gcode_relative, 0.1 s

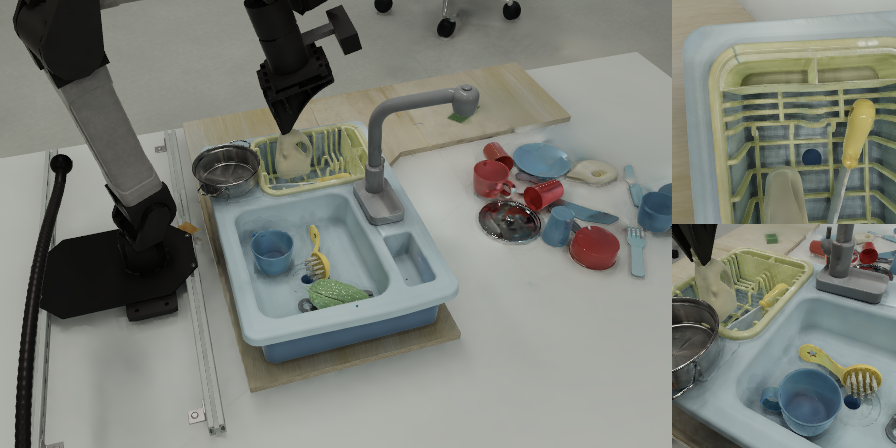R 235 91 153, 28 -3 -96, -7 -100 1, 15. Camera 81 -704 701, 21 70 -68, 96 -29 0

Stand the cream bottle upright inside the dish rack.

G91 G1 X0.4 Y0.4 Z-2.6 A0.0 B0.0 C0.0 S0.0
